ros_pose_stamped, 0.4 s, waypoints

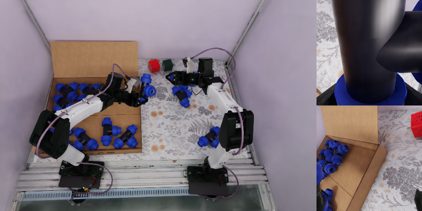R 427 -110 228, 43 76 -49, 52 -65 -55, 92. L 316 40 179, 29 -79 -53, -59 -59 56, 55. Camera -182 3 989, 50 -5 -87, 3 -100 7
right_pose: {position: {x: 0.4270, y: -0.1096, z: 0.2284}, orientation: {x: -0.849, y: -0.160, z: -0.325, w: 0.385}}
right_gripper: {position: 0.0924}
left_pose: {position: {x: 0.3161, y: 0.0404, z: 0.1793}, orientation: {x: 0.849, y: -0.217, z: 0.275, w: 0.397}}
left_gripper: {position: 0.0548}

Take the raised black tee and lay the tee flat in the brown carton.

right_pose: {position: {x: 0.4303, y: -0.1464, z: 0.1606}, orientation: {x: -0.940, y: -0.164, z: -0.201, w: 0.222}}
right_gripper: {position: 0.0930}
left_pose: {position: {x: 0.3012, y: 0.0840, z: 0.1387}, orientation: {x: 0.934, y: -0.220, z: 0.162, w: 0.230}}
left_gripper: {position: 0.0397}
